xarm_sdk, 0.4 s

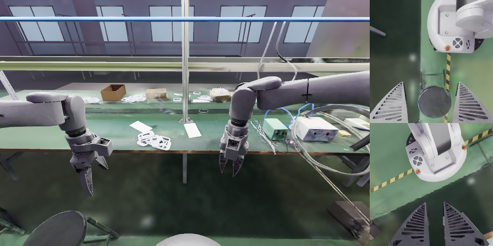R 327 -164 130, 0 0 -100, 41 91 0, 37. L 301 383 106, 0 0 -100, -100 -1 0, 119. Base. Camera -117 24 627, 86 0 -51, 0 -100 0
right.set_servo_cartesian([326.6, -163.9, 129.5, -180.0, 0.2, 155.5])
right.set_gripper_position(262)
left.set_servo_cartesian([301.1, 382.8, 106.4, 179.9, 0.3, -89.7])
left.set_gripper_position(845)
base.move(0.0, 0.0, 0.0)

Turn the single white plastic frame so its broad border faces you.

right.set_servo_cartesian([326.7, -164.0, 129.7, -180.0, 0.2, 155.5])
right.set_gripper_position(268)
left.set_gripper_position(844)
base.move(18.1, -7.4, 0.0)
